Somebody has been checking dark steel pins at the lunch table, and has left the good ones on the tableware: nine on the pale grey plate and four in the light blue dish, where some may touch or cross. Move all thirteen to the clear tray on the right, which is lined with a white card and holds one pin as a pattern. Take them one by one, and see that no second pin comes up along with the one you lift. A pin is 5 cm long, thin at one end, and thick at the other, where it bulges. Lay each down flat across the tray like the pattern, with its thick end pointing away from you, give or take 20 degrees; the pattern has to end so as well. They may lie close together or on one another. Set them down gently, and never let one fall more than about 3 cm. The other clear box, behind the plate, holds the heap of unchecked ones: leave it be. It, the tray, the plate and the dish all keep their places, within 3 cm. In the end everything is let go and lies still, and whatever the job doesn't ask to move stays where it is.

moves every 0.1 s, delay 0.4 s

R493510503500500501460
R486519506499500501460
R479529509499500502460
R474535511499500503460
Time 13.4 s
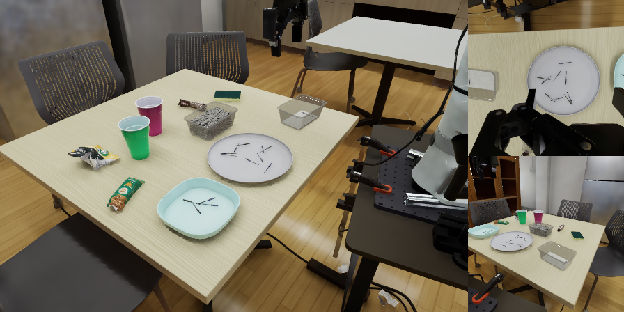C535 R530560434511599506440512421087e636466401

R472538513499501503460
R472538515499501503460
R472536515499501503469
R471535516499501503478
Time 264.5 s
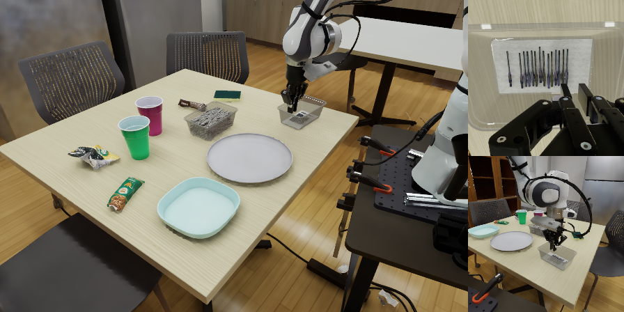C535 R551635510498600501431499427017e597485445

R500462507499500497540
R501475505499500497540
R502486502499501497540
R504495499499501497540
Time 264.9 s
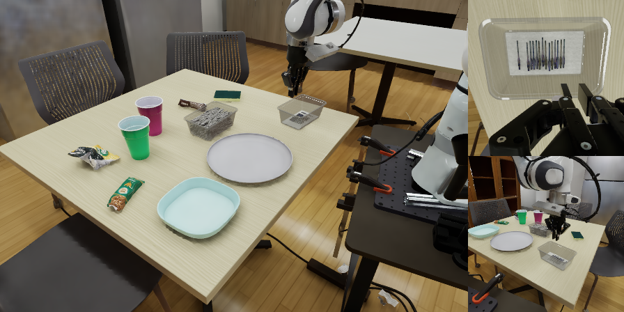C535 R551618513498600501431499427019e604478439

R505499497499501496540
R505499497499501496533
R504499497499500497524
R503499498500500498516
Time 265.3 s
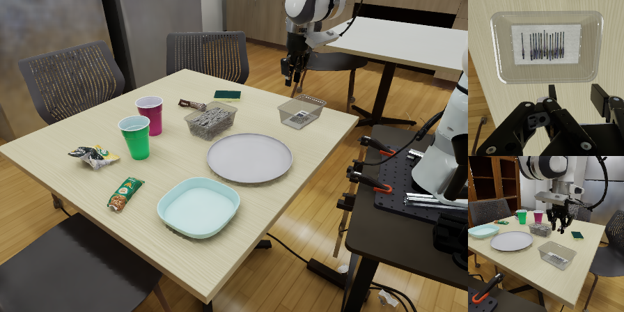C535 R550612515497600501432498427054e606476437

R502499499500500498507
hold
hold
hold
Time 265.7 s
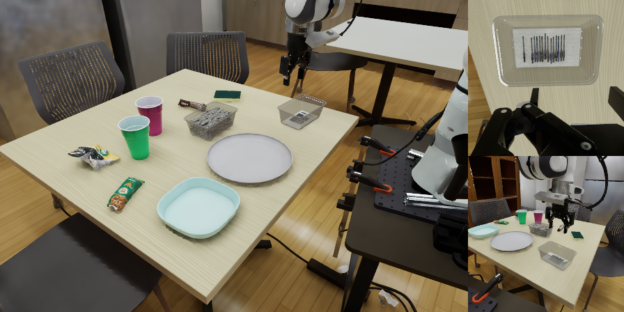C535 R551612514499600500431500427088e606476436

hold
hold
hold
hold
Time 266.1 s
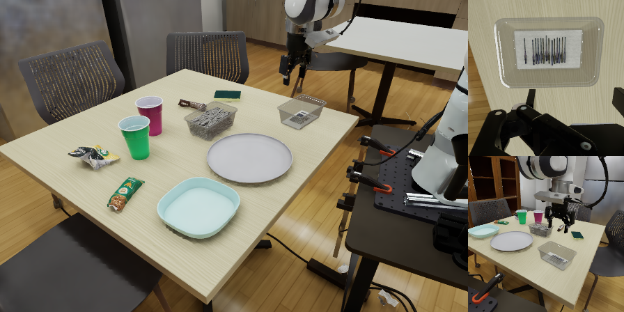C535 R551612514501600500431501427087e606476436

hold
hold
hold
hold
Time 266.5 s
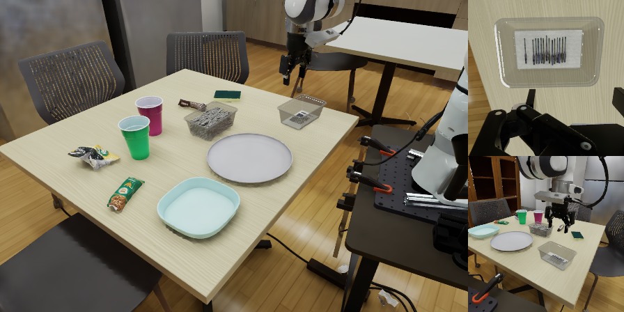C535 R551612514501600500431501427087e606476436

hold
hold
hold
hold
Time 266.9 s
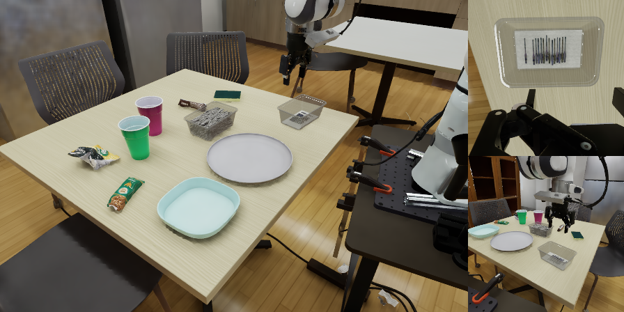C535 R551612514501600500431501427087e606476436

done
